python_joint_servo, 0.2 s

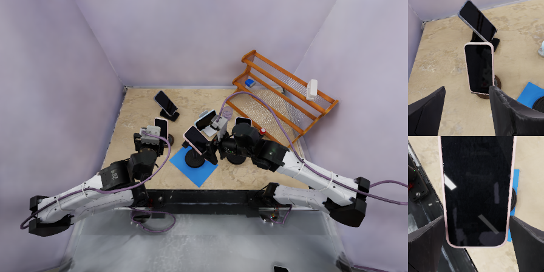R joints 56 60 56 -23 -7 10, 165 -7 257, 38 80 -46, 83 -52 -21, 75. L joints -64 34 41 -31 -64 -9, 209 222 268, 98 4 -19, -1 -97 -24, 52. Camera -108 12 855, 48 0 -88, 0 -100 1
right.servo_j([0.985, 1.053, 0.975, -0.397, -0.121, 0.167])
right.gripper.move(0.075)
left.servo_j([-1.114, 0.600, 0.707, -0.544, -1.112, -0.158])
left.gripper.move(0.052)

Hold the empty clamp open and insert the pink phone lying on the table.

right.gripper.move(0.034)
left.servo_j([-1.469, 0.652, 0.770, -1.031, -1.302, -0.577])
